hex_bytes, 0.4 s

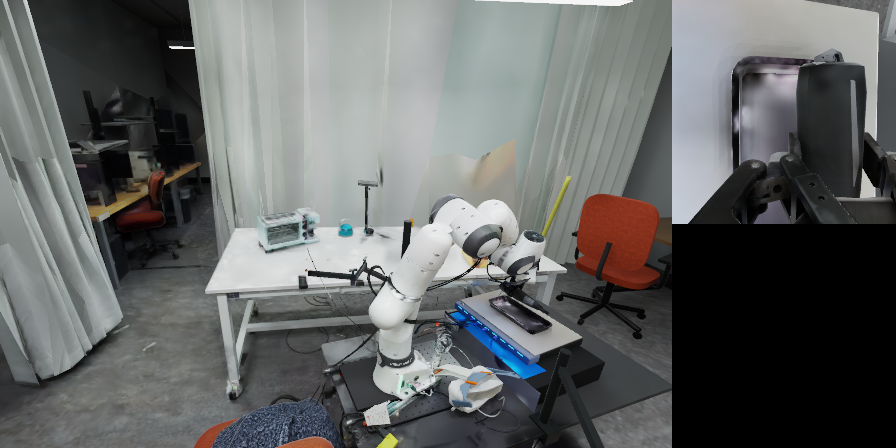R 768 732 1170, 17 91 38, 88 -31 35, 47. Camera 926, 0 34 94, 100 0 0

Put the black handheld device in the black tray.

75E74A9E47FC802802EEF
